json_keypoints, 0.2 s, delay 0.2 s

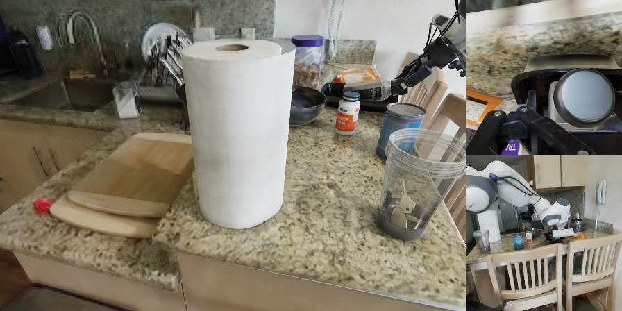R 661 -308 66, 56 30 -78, -47 88 0, 81. Camera 258 589 369, 69 -50 -53, -60 -80 -3
{"arm": {"points": [594.1, -344.2, 159.2, 684.8, -352.8, 66.3, 636.9, -264.0, 66.1]}}

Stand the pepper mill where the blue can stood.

{"arm": {"points": [593.1, -342.1, 158.2, 683.5, -350.3, 65.2, 636.1, -262.3, 65.1]}}
